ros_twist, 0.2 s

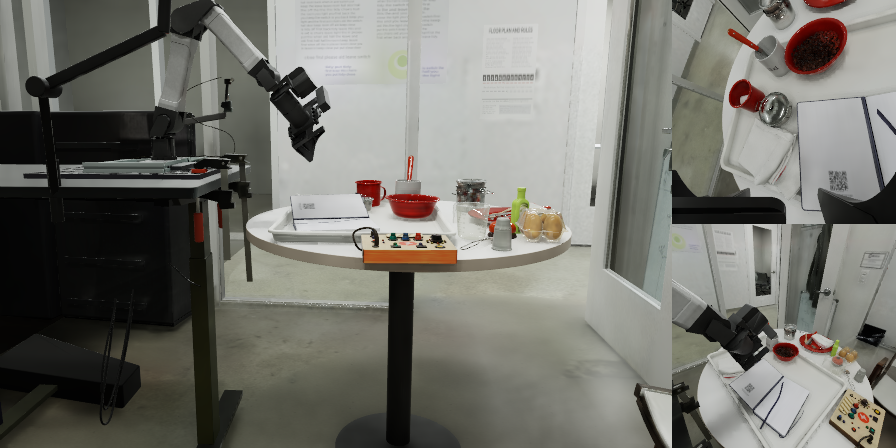R 396 61 204, 54 50 -68, 14 -85 -51, 72. Camera 537 -1496 288, -4 98 -19, 100 4 0

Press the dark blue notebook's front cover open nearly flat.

finished: true
